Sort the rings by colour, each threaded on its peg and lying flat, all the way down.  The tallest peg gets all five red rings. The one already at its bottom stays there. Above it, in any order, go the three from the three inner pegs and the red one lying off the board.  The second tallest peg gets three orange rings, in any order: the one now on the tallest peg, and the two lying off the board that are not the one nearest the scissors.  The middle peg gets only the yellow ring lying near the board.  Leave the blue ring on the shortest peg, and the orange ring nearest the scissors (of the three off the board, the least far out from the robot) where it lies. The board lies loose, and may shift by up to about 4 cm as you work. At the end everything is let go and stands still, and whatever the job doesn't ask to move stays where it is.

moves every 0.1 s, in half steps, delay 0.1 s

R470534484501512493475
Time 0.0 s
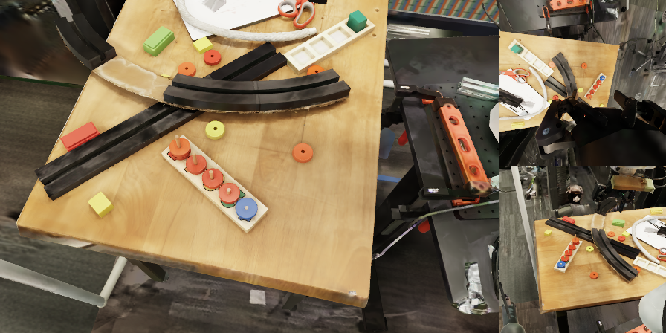C563 R518578352494598480484479404082e639491355

R437568467503524486475
R408600453504536479478
R386616442505540474486
R372620439504542473495
R367618442504544473500
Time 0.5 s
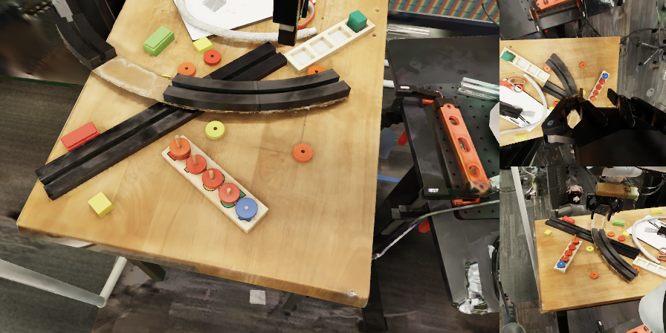C563 R509591346500598482468483407057e624492354

R365616442505546474500
R365614442503546475500
R367614443506546476500
R370614444506544476500
R391606453504538479500
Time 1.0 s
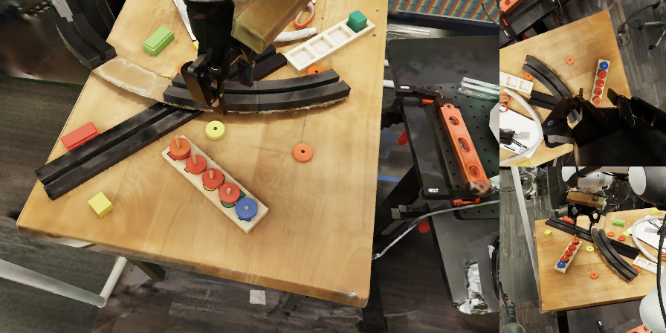C563 R490614336511598484442493419057e593500351

R412598464501530482500
R440588474501520487500
R458578482499512492500
R471572488498508494500
R476572488497506499500
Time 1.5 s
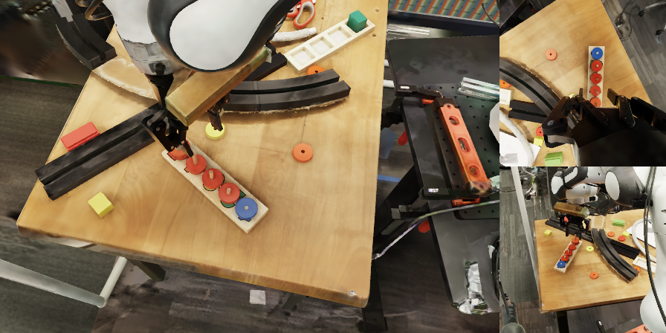C563 R478634332517597485432500427057e574513348

R478548489497506499500
R481526490
R483506490
R483494490
R485492489
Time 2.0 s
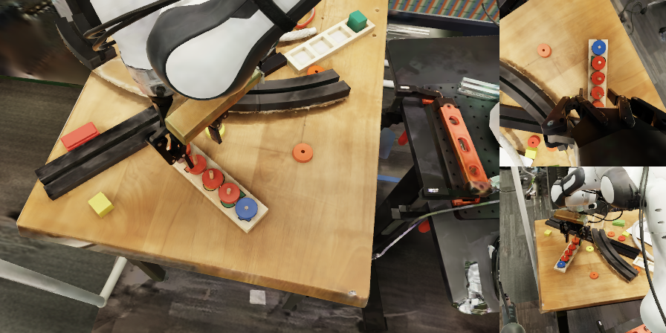C563 R477642332518597484431501427057e569517348

R488494492
R493498494
hold
R502504499
R504502500
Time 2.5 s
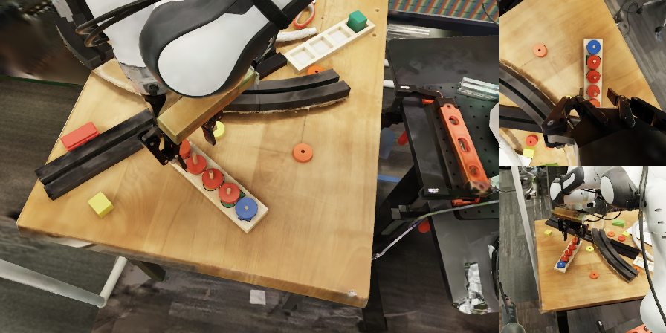C563 R475641330517597483430500429057e569518348

R504500500
hold
R503496501
R503498501
hold
hold
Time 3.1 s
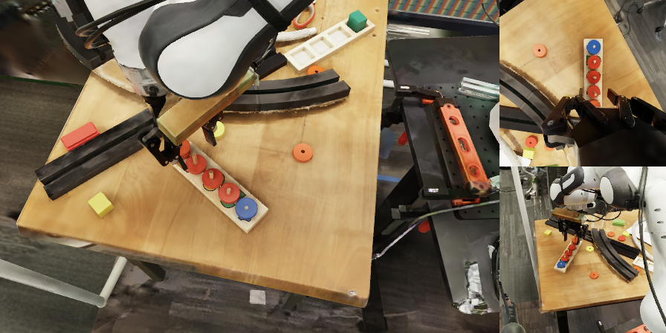C563 R475641330517597483430500429057e568518348

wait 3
R494520502
R487542501500498500500
R487552501
R486556502
R486546502
R483534500500496506500
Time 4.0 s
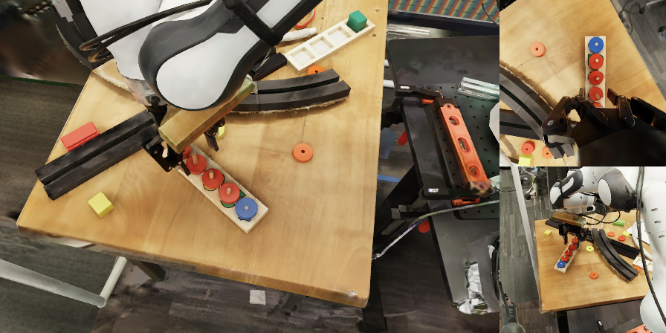C563 R476647330520597483430502429057e566521347

R485520500500496506500
R485510500500496506500
R487506499500496506500
R487506501500496506500
R489506500500496506500
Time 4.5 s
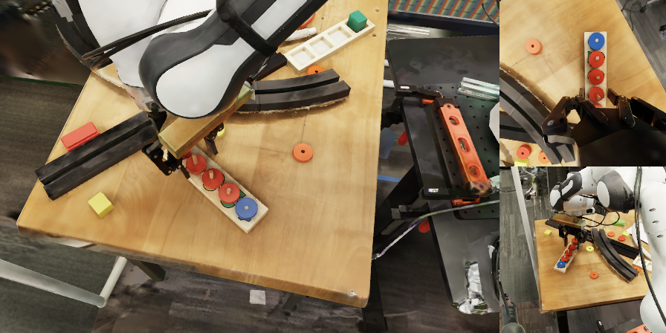C563 R475649330520597483430502429057e565523347

R489508500500496506500
R492508501
R496506501
R501504502
hold
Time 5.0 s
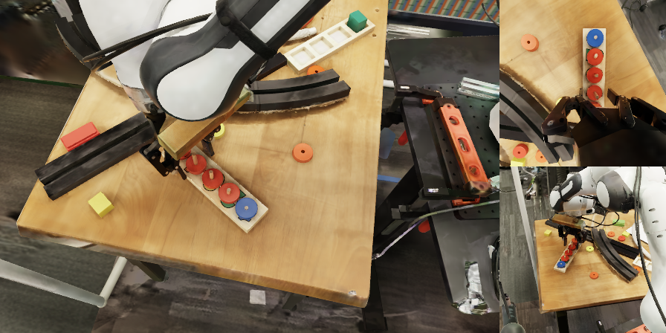C563 R474650330517597484431500428057e564523347

hold
hold
R504498500
R504498500
R504498500
R504498500
R503498501
hold
R503498501
R503498501
R503498501
R501496502
R501496502
R501496502
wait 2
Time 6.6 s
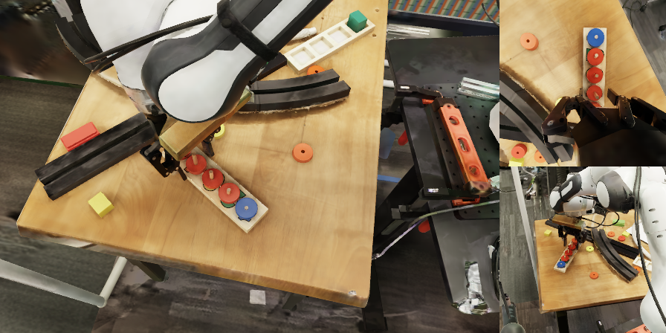C563 R474650330517597484431500427057e564523347

hold
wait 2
R501500502499500498460
R501500502499500498460
R501500502499500498460
R501500502499500498460
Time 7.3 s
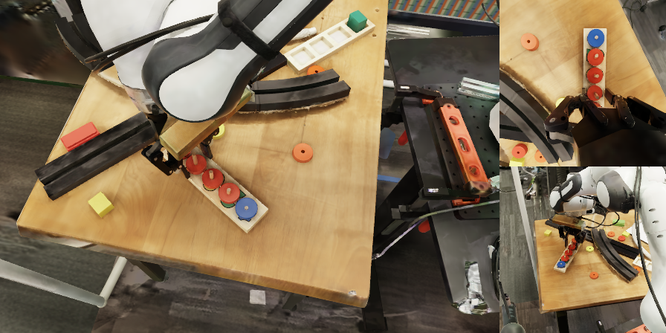C563 R474650330517597484431500427042e565523347

R501500502499500498462
R501498502499500498464
R505482502499500498464
R508464503499500498464
R510444503
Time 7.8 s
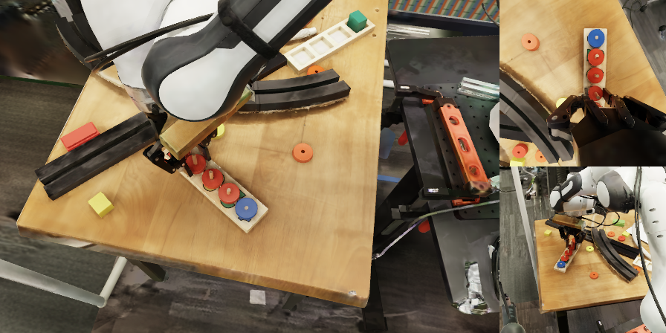C563 R474650330517597484431500428035e565522347

R512428502
R511422500
R511420500
R491438478
R470458458
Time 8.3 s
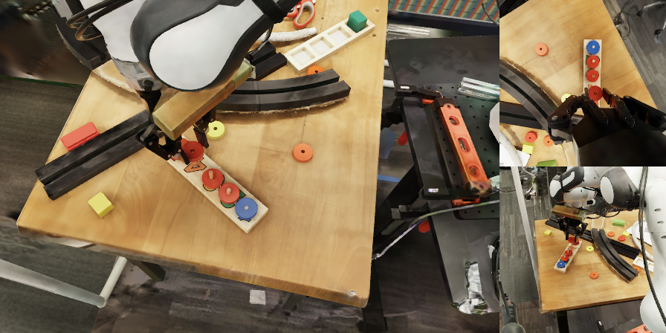C563 R474637330517597483432499427035e568518347

R435482425
R408502399
R401538399
R407570412
R430600444
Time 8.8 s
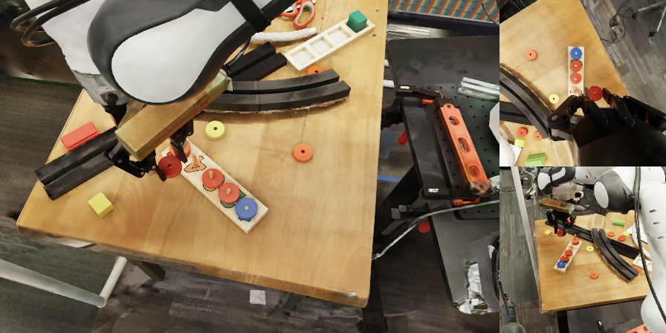C563 R466632318517597483432499427035e566522344

R449612469
R464602484
R468584489
R470562489500504504490
R471548488500504504490
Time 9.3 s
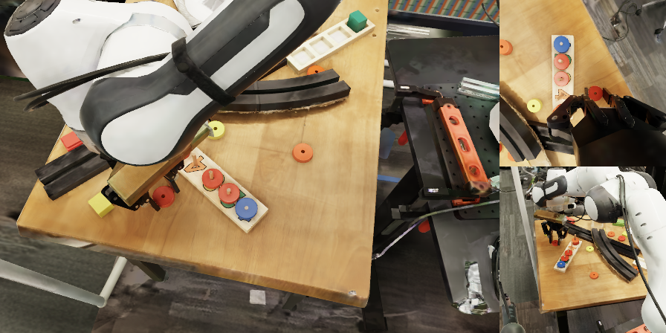C563 R462649314520597484432502426035e558535341

R473532487500504504490
R475522486500504504490
R475514486500504504490
R478512487500504504490
R478512487
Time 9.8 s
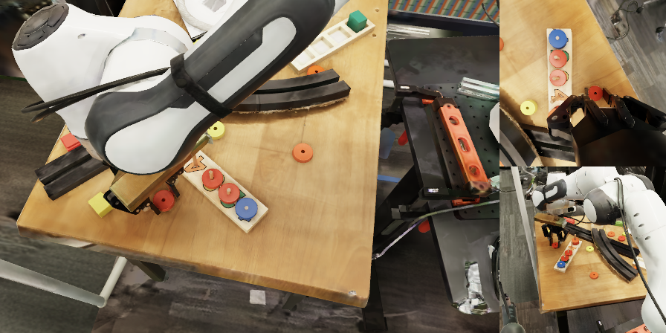C563 R461652314519597484432502427035e556538341

R478512487
R482512488
R487512490
R493508494
R497504497
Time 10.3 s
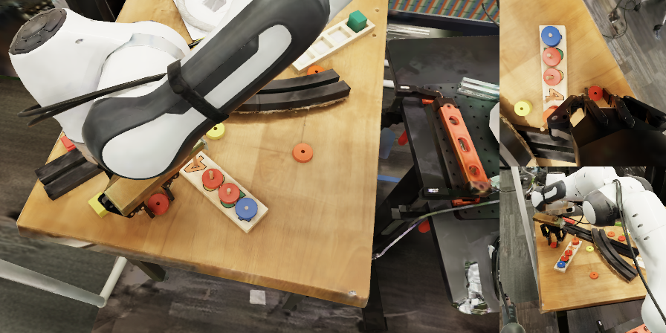C563 R459653313518597484431500428035e556539340

R500504500
R503504501
R503504501
R503504501
R503504501
R503504501
R503504501
R503504501
R503500501500500500522
R500496500500500500522
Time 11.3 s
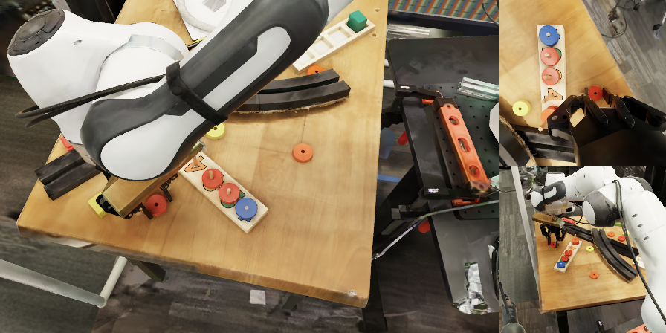C563 R458653312517597484431500428035e555540340

R500470500500500500522
R500440500500500500516
R498408501500500500508
R504386500
R516376513
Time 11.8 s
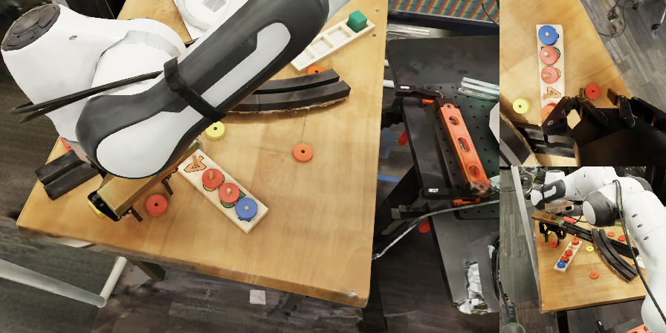C563 R456650312516597484431499428057e556539340

R524376523
R540402562
R554430597
R568456626500498494500
R577472637498496494500
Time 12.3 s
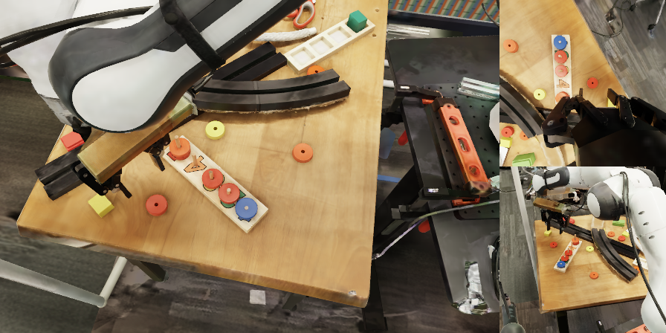C563 R457636319515598484430499429057e559532343

R572492615499494496500
R563510587497494499500
R549530547498494501500
R541544520498494501500
R531540507498494501500
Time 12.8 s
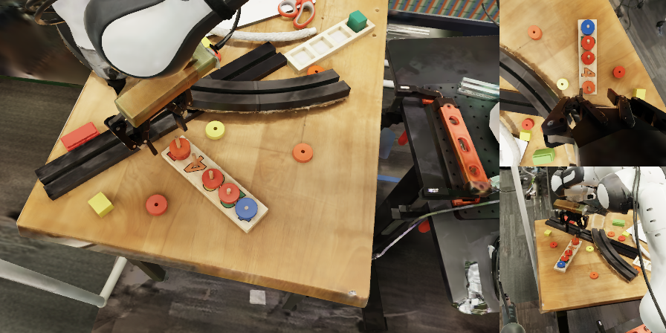C563 R463641337518597484430501429057e562527349

R522534502496494501500
R516520502496496501500
R512510502
R511496500
R509488501496496501500
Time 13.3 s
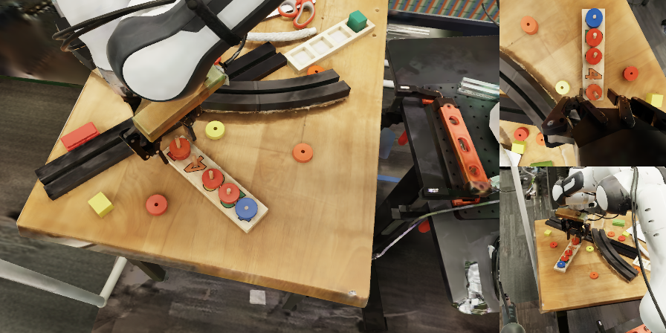C563 R466649337518597485430502428057e560529349

R509484501496496501500
R509482501496496501500
R509482501496496501500
R509482501496496501500
R509482501
R509484501
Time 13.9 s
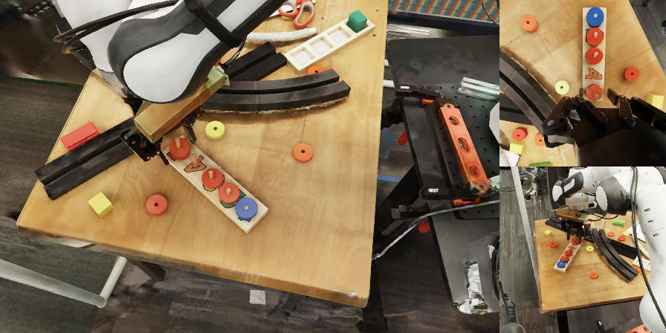C563 R466650337518597485431502427057e560529349

R511486500
R511490500
R508496499
R504500500
hold
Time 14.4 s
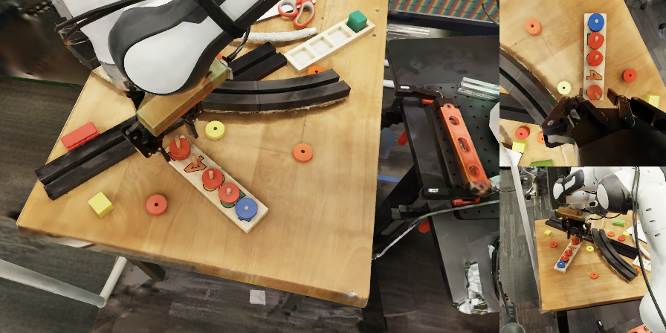C563 R467647337518597484432500427057e562527349

hold
R496502500
R496502500
R496502500
R496502500
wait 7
R497502499500500500460
R497502499500500500460
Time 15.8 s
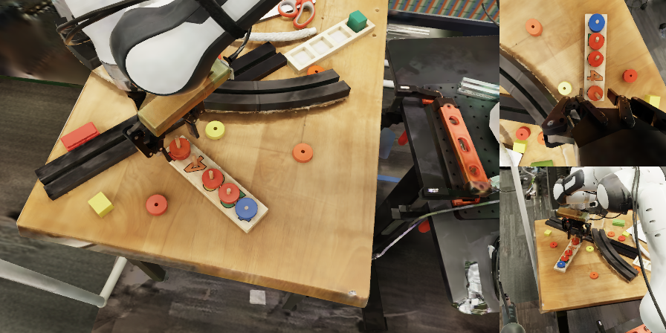C563 R467647337518597484432500427056e562527349

R497502499500500500460
R497502499500500500460
R497500499500500500462
R497500499500500500464
R502484499500500500464
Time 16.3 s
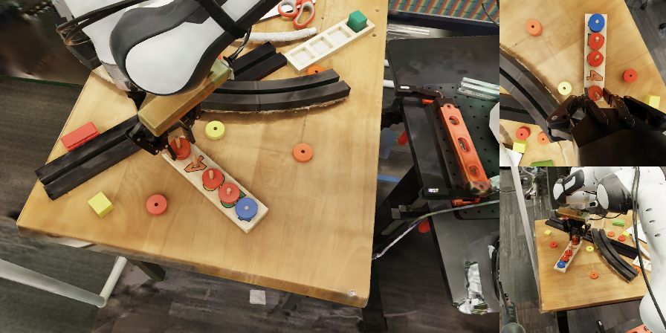C563 R467647337518597484432500427036e562526349

R506466500500500500464
R509444501
R516426502
R520412501
R525406503
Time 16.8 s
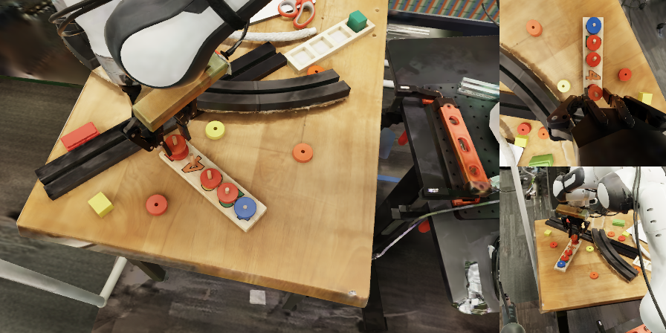C563 R465643337516597484432499427036e563525349

R533422485516500498490
R541440468532500500490
R552466447551500503490
R561482432564502504490
R560496435569502507490
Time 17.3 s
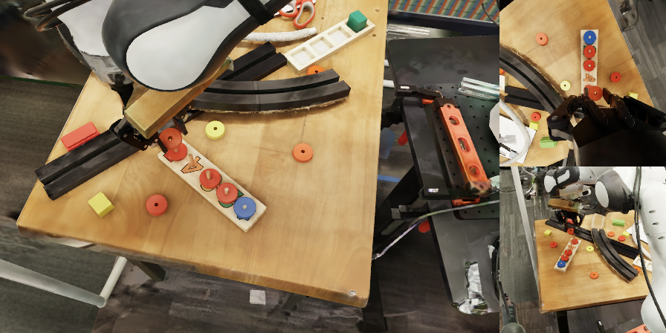C563 R467632331514599497433508426036e568520343

R554502446571502510490
R541520484562502510490
R530536516555504508490
R519544546536504505490
R513544564525504503490
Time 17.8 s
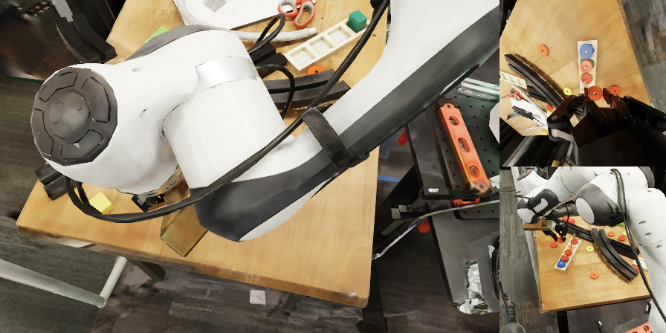C563 R474636318509594533433530432036e572520328

R508526557513504501490
R504510542508504503490
R506498526506502504490
R507492517504502505490
R508492514
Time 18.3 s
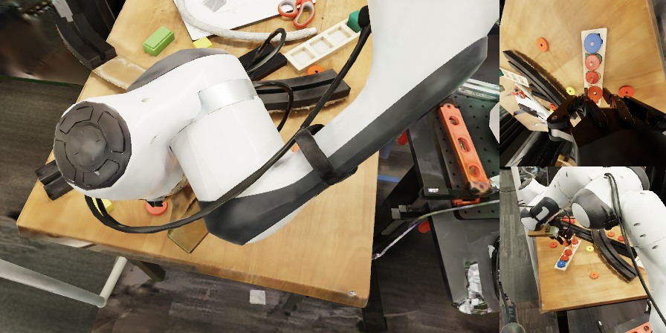C563 R474641324509592539432535435036e570523326

R510492513
R512494513
R510492509
R509492505
R504492500
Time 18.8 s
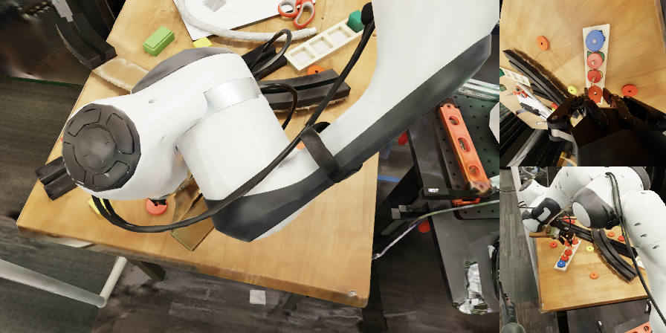C563 R475641326508591541431535436036e571522326

R504496499
hold
R499504498
R499504498
R497504497
